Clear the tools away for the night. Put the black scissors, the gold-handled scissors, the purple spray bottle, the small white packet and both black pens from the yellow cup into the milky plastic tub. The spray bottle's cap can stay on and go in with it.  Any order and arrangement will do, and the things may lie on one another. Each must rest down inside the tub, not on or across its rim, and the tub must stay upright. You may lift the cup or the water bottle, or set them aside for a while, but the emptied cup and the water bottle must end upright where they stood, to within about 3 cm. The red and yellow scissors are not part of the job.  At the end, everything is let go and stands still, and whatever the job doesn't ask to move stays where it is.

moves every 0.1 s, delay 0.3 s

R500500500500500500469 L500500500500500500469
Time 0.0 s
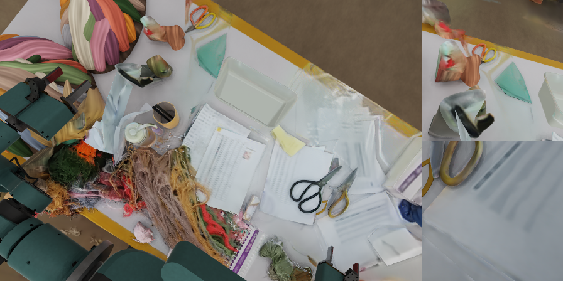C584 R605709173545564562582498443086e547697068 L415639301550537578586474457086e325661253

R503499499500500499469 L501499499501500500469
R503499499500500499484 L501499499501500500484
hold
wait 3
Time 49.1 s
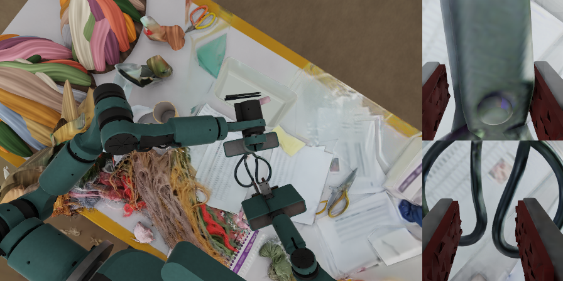C584 R544695237491586551598498521022e598585168 L528709263508600502598492520031e455605264

R590528465496532502500e527512475
R615536445496544502500e533517467
R588528450496533500500e524513473
R530510480498511500500e509505490
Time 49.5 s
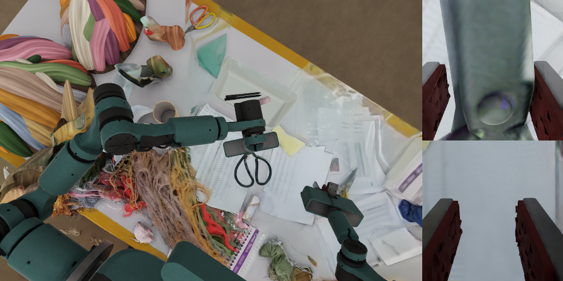C584 R597710228518590540589502455022e613591157 L528709263508600502598492520031e455605264

R505501497
hold
hold
hold
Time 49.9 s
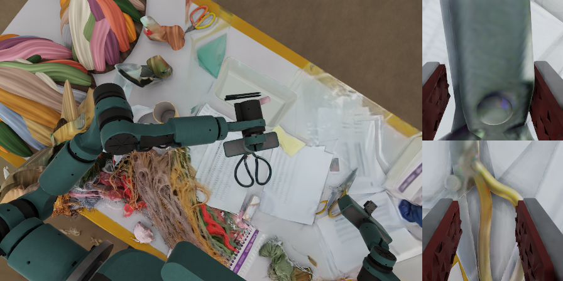C584 R621717215529591530572499431022e620595150 L528709263508600502598492520031e454606264

L505499515500495497490e498502504
L516496555499484491490e491508516
L521492602499474484490e484516527
L511490630502469481490e479520532
L496490625504472483490e479520529
L490493583503482489490e485514519
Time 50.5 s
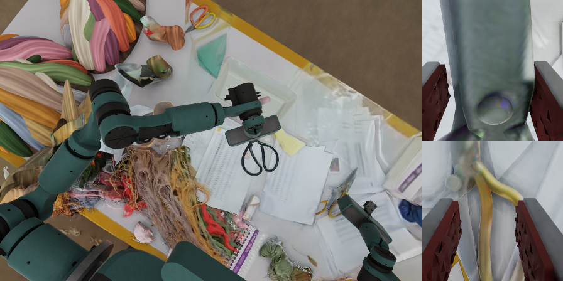C584 R621717215529591530572499431022e620595150 L534706287521598504589479541031e451609270

L494498532501493496490e495507507
L500500504
hold
hold
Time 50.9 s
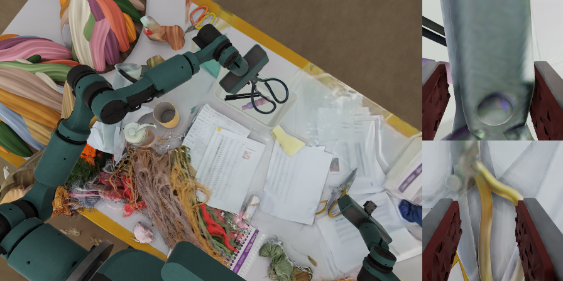C584 R621717215529591530572499431022e620595150 L532703324535592517569463562031e445614279

hold
hold
L500508501e503506499
L501528504499499500490e506523498
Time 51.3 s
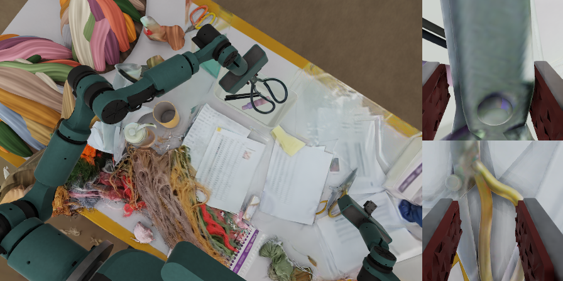C584 R621717215529591530572499431022e620595150 L531704324534593516569463562031e445617279

L501548505498498499490e509541497
L500559501497499498490e509548495
L500553498e507545492
L501535496e505531493
L501514497e501511497
